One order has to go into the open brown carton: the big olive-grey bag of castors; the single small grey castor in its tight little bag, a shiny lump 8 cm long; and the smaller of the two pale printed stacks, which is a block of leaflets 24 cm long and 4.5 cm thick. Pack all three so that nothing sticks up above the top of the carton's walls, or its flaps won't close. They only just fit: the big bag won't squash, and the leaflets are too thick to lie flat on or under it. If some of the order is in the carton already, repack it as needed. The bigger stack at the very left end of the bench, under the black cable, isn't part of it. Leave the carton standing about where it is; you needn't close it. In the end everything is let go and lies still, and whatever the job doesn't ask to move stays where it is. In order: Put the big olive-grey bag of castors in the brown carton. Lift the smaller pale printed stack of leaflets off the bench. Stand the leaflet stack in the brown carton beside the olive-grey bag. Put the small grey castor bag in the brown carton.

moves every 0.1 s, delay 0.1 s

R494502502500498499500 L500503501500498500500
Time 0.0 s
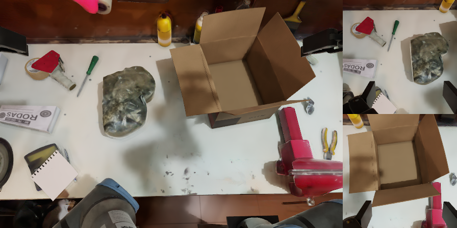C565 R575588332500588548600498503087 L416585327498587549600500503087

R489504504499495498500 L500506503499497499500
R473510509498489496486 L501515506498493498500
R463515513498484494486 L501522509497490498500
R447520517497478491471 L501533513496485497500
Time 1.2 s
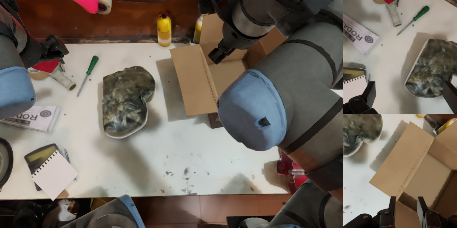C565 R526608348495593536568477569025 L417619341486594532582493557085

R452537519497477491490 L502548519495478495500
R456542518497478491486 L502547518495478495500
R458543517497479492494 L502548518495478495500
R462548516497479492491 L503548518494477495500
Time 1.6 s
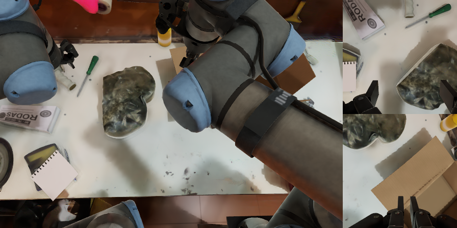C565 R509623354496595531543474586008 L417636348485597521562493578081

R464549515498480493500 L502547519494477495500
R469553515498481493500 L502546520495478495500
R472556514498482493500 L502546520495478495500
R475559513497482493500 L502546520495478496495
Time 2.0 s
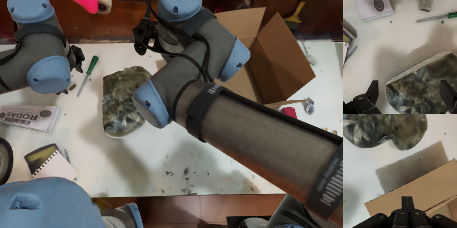C565 R497641360498596528518473595001 L418653355486599510537496593081

R475560513497483493500 L502546520494477495495
R476561513497483493499 L502545519495478496495
R476561513498483493499 L503543519495479495500
R478553513498484494499 L503536515496483496500
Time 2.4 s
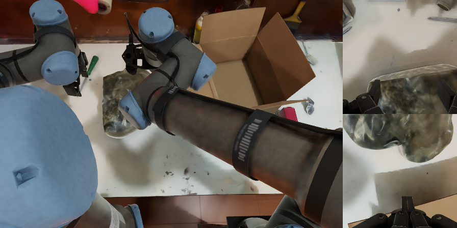C565 R488663364501597524494476597001 L419670361491600500509501600076

R481547512498486495499 L502530513497486497500
R486532508499491496499 L501520508498491498500
R490522505499494498499 L500513506499493499500
R495508503 L500505503499497499500
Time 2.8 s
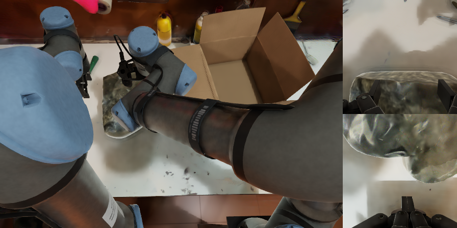C565 R482678368504597522478479595001 L420680365495600495493505600076

R497503502 L500502501
hold
hold
hold
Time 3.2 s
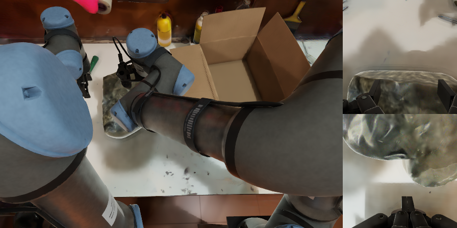C565 R481680368504598522476480595001 L420681366495600494491506599076

R499504500 L500504500
R499508500 L500507500
R499519499 L500518500
R499528498 L501525498501501500500
R499538498 L502536498
R498542498 L502539497
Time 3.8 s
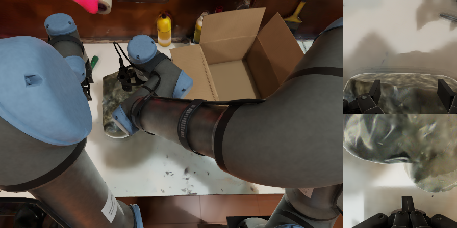C565 R480687368503598522476479595001 L420687366495600495491505599076

R498543497 L502542498
R498542497 L502541497
R496532498 L504533498
R494524498 L506525498501500500500
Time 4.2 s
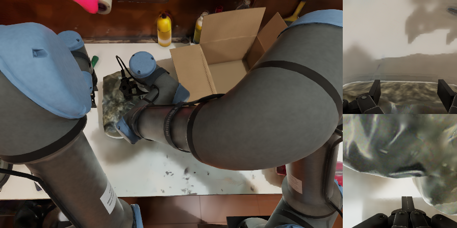C565 R479701368503598522476480595001 L420701365495600495491504600076

R492512499 L507513500
R492507499 L507508499
R494502500 L506503500
R494502499 L506502500
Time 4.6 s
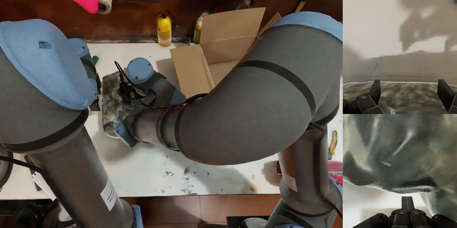C565 R477706367503598522476480595001 L422706365495600496491503600076

R496501500 L505501500
R497500500 L503501500
hold
hold
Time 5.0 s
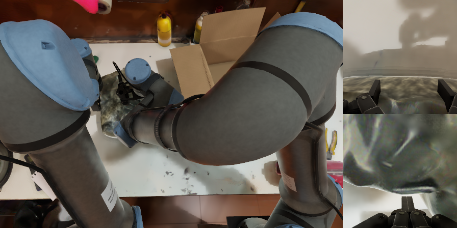C565 R476706367503598522476480595001 L424706365495600496491503600076

hold
hold
R498500500 L502500500
R497500500 L503500500
R497500500 L502500500
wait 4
R499501499 L502500500
R497501499 L503500500
R498500500 L503500500
R498500500 L502500500
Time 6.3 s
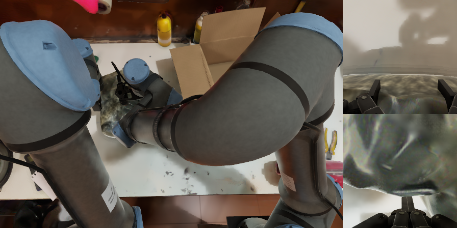C565 R475706367504598522476480595001 L424706365495600496491503600076

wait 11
R497500500 L504500500
R495500499 L506500500
R495500499 L505500500
R495499499 L505500500
R496497499 L504498500
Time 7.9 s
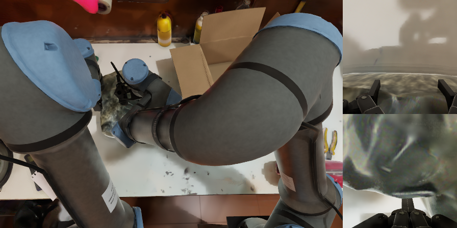C565 R474707367504598522476480595001 L425706365494600496491503600076

R496495499 L504496500
R496492499 L504493500
R495489500 L504491501
R495488501 L504491501
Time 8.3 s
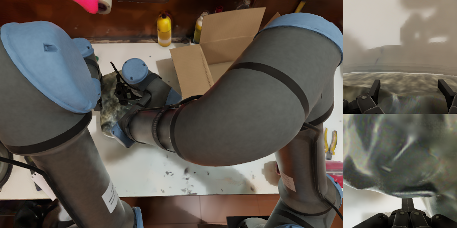C565 R475706367505598521476480595001 L425705365495600496491504600076

R495489501 L503491501
R495492501 L503494501
R495494501 L503496501
R495495501 L503499501
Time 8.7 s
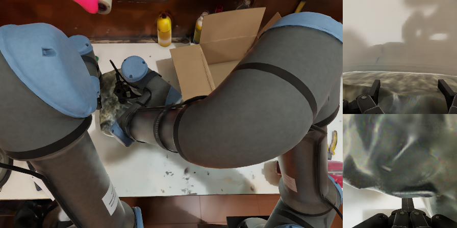C565 R475704367505598521476480595001 L425703365495600496491504600076

R495496501 L503499500
R495496501 L503499500
R495496501 L503499500
R495496501 L503499500
R495496501 L504499500
R495496501 L504499500
R495496501 L503499500
R495496501 L503499500
R496496501 L503499500
R496496501 L503499500
R494496501501500502499 L504499500
R493495501501500503499 L505500500500501498500
R492490502501500504499 L506496500
R492486502501500505499 L506492499500501497500
R491472503501500505499 L507479499500500497500
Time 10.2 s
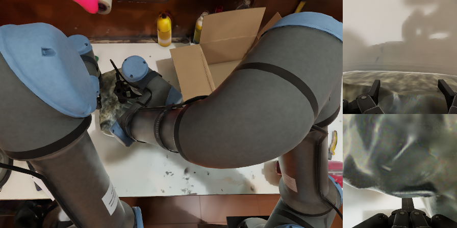C565 R474703367503598521477480595001 L425702366495600496492504600076

R490463503501500505499 L508469500500500496500
R491452504501500504499 L508457501
R491448505 L507452502
R492445504 L507449502
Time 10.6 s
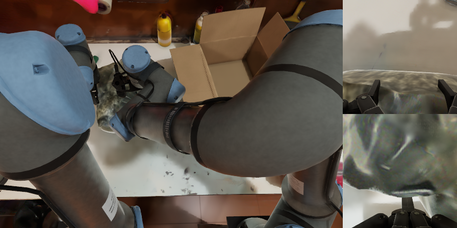C565 R474694367501598522478479595001 L425693366498600496491504600076

R492446504 L508448502
R500500500500500500500 L500500500500500500500
R500500500 L500500500500500500500
R513536493 L489536498
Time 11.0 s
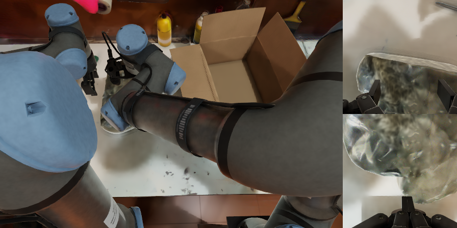C565 R472681368499597522478478595001 L426682367499600496492504600076

R506504497 L496506500
hold
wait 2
R504504500500507501499 L498503505500502500500
R506508500500514502499 L497507509500505500500
